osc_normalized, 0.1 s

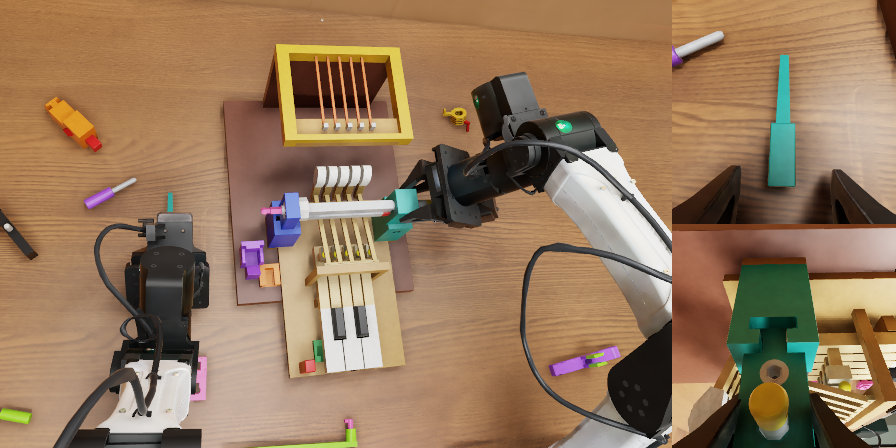R 376 -78 135, -2 50 -87, -100 -4 1, 34. L 339 234 23, 71 1 -70, 1 -100 0, 49. Camera 140 206 860, 27 -23 -93, -6 -97 23

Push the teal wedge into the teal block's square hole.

[0.000, 0.000, 0.000, 0.000, 0.000, 0.000, 1.00, 0.004, -0.001, -0.009, 0.000, 0.000, 0.000, -0.03]
